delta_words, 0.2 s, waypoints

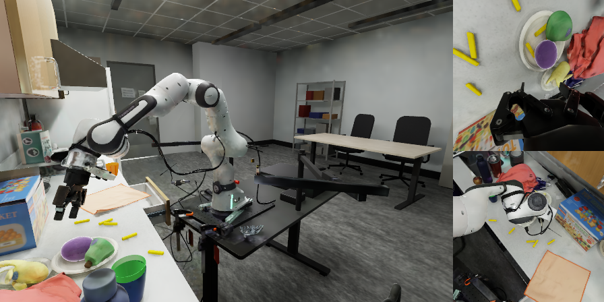R -523 373 683, -13 89 -43, 15 -41 -90, 88. Camera 612, 0 21 98, 100 0 0

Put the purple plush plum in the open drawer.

R right 61 down 11 near 52 tipaway 14 ccw 15 tipright 5 close 1
